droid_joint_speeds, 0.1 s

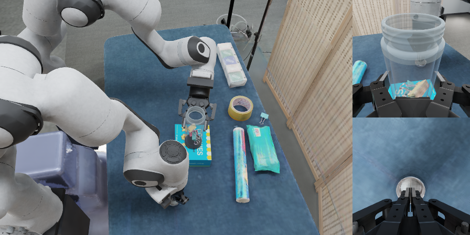R joints 11 17 -7 -144 7 160 92, 460 -220 40, 0 0 -100, -66 75 0, 2. L joints -23 32 20 -110 -77 97 97, 545 -12 163, -19 -89 -41, -98 21 0, 65. Camera 454 -563 999, 3 58 -82, 100 -4 0

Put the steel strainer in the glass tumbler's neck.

[0.11, -0.31, -0.08, 0.02, -0.21, -0.34, 0.11, 1.00, 0.00, 0.00, 0.00, 0.00, 0.00, 0.00, 0.00, 0.71]
